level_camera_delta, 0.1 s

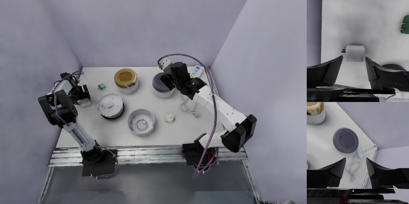R 129 584 512, -18 51 84, 71 -52 47, 71. L -498 819 487, -12 95 28, 90 -1 43, 80. Camera 857, 1 86 51, 100 -2 0

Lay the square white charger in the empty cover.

R500500500500500500499 L496511508503497503501
